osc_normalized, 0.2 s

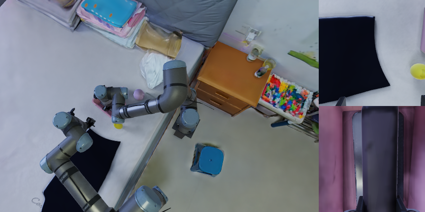R 533 -183 76, 0 -1 -100, -14 -99 1, 39. L 487 51 313, -4 1 -100, -12 -99 0, 87. Camera 46 -6 1445, 13 -24 -96, -88 -48 0

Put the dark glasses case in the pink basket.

[0.004, -0.001, -0.077, 0.000, 0.000, 0.000, 1.00, 0.000, 0.000, 0.000, 0.000, 0.000, 0.000, -1.00]
